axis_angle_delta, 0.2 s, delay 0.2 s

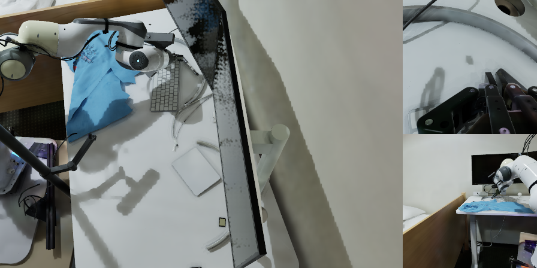R 728 478 19, 30 67 -68, 95 -21 21, 8. Camera 897 -507 1156, -3 46 -89, 100 5 -1

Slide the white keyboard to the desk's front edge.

position: 1.0 -2.6 -0.3; rotation: -0.27 -0.11 -0.96 2.8; gripper: 0.8
